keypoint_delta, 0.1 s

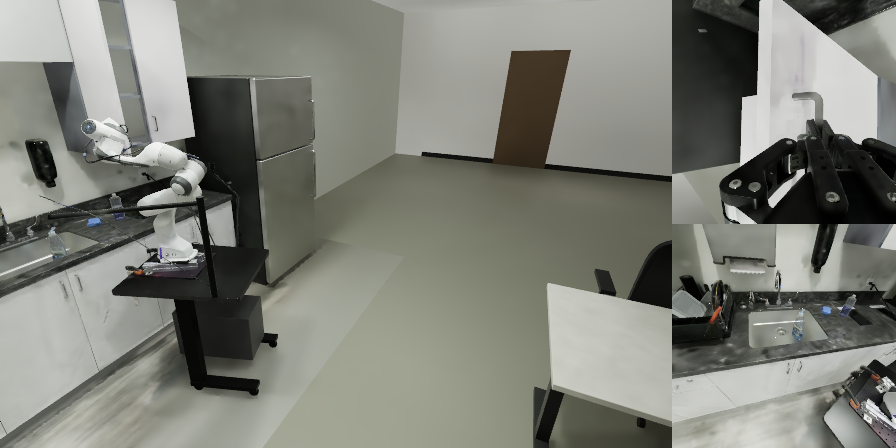R -1218 380 2061, -20 36 91, -97 2 -22, 9. Camera 972, 0 39 92, 100 0 0

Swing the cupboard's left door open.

R498499502520494507487492501
